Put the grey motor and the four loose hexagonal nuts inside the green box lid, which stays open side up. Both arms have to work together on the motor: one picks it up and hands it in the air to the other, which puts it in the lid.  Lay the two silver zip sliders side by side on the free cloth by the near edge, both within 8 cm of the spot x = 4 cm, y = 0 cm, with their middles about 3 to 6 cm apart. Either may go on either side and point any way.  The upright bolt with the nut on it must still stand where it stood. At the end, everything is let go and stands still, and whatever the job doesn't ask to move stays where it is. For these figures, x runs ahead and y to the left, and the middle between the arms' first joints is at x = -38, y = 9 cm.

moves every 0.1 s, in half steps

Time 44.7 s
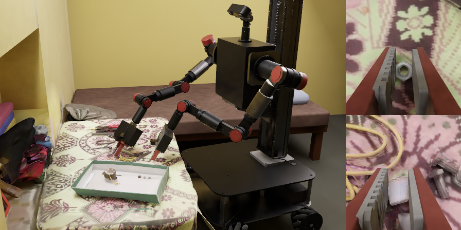C520 R430708684448576461440500580013e516645767 L478710676453588501502500600011e574666649

R519424508 L511428462
R556448520500496500490 L505426441
R586472532 L500424431499500497490
R605492540498494499490 L471450419500502493490
R618506543498492499490 L442478410499504487490
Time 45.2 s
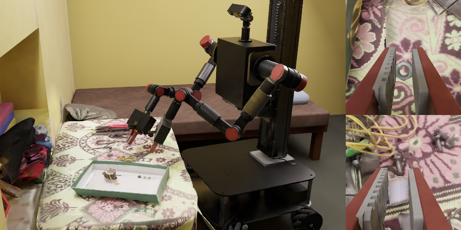C520 R450696692449576459437500578013e536660771 L475692657458591502504500600011e566659640

R619508544500494500490 L429488404500504486490
R618508546501494498490 L425492406500506486490
R614508545 L432500418499504487490
R610510543500496500490 L442508429499502490490
R579538530500494500490 L462530459
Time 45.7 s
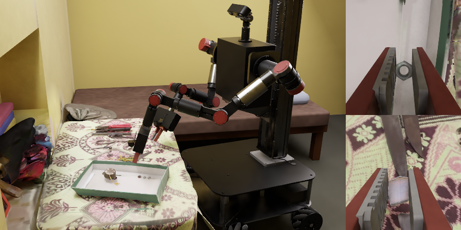C520 R480698703452576456433500574013e561671780 L459694636469595503508500600011e552639631

R548562517 L485556483
R522556510 L495562497
R503542502 L501560498
R500526500 L497546501
R500512500 L500536500e497496512
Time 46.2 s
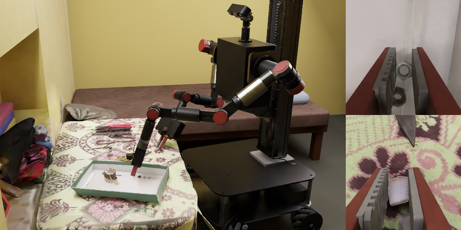C520 R484709705452576456433500574013e567674786 L458709635469595503508499600011e552639632

R500506500500500500514 L500518500498500499514
R500502500500500500513 L500504500498500499512
R500500500500500500508 L499498502500502500507
hold
hold
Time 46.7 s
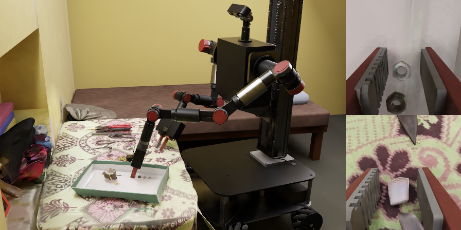C520 R484710705452576456433500574025e567674786 L457711635469595503509500600022e551639633

hold
R500484500 L500484500
R500468500 L500468500
R497440508 L503434499
R496414514 L504408501
R483422551503502495514 L539418502500500500519
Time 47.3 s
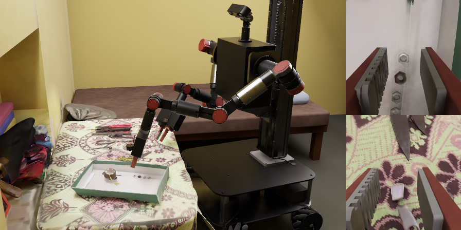C520 R484698707453576456432500574025e565673783 L458698635469595502509500600022e551637632

R472440587505504492514 L576440504500500500519
R466458607507504493521 L593462503500500500531
R465472616507504493515 L603482503499500497522
R468480608507504493518 L572484504500500500520
R470482597507504493512 L548492503501500498509
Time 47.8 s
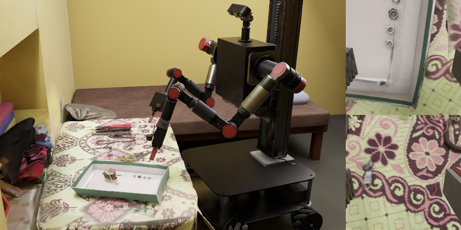C520 R475687736458583464435501576063e553674785 L481686636469595503509500600068e562653629

R480486568503504495509 L523498501
R485490541502502497505 L504502501
R494496520
hold
hold
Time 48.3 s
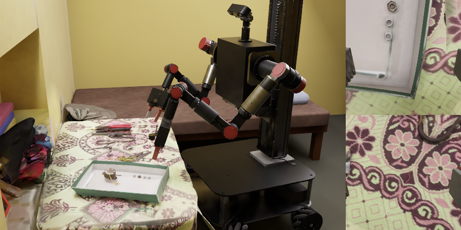C520 R473685744459585465436501577070e547674787 L483685636470595503509500600070e563654629

hold
hold
hold
hold
hold
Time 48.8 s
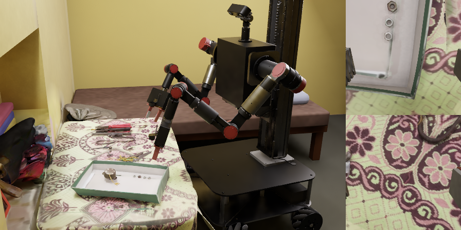C520 R473685744459585465436501577070e547674787 L483686636470595503509500600070e563654629

hold
hold
hold
hold
hold
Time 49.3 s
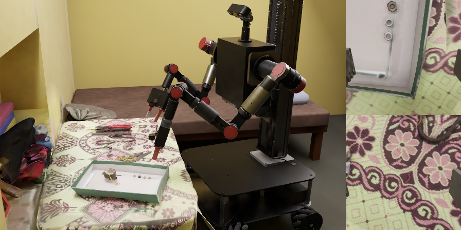C520 R473685744459585465436501577070e547674787 L483686636470595503509500600070e563654629

done
